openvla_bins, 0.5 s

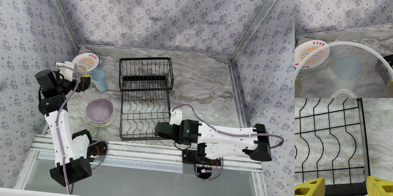R 108 148 850, -12 -3 99, 98 12 13, 40. L -325 -112 801, 22 -59 77, 96 26 -8, 84. Camera 947, 1 -49 -87

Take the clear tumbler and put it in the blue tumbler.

137 135 141 146 140 112 106 127 128 131 126 130 127 188
